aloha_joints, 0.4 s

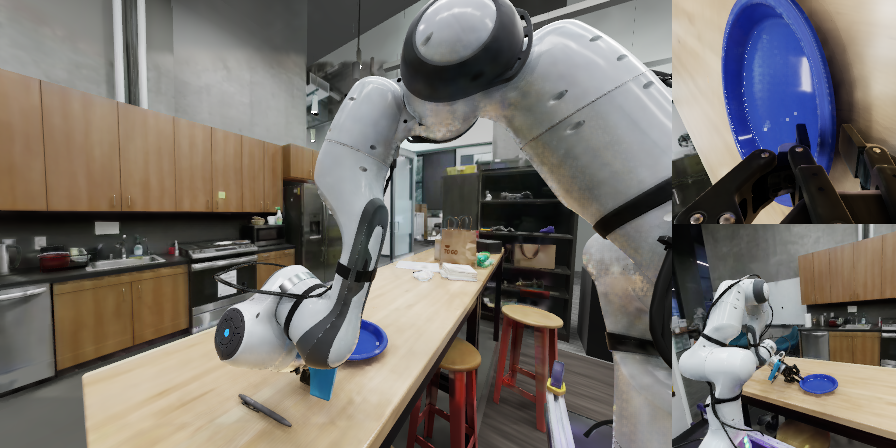R joints 12 30 3 -125 -71 115 65, 505 -48 26, 10 -83 -55, -7 54 -84, 30. Camera 151 391 393, 61 -79 -6, -79 -62 2
[0.218, 0.529, 0.054, -2.189, -1.238, 2.012, 1.133, 0.34]

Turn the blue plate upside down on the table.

[0.218, 0.515, 0.056, -2.200, -1.236, 2.016, 1.132, 0.35]
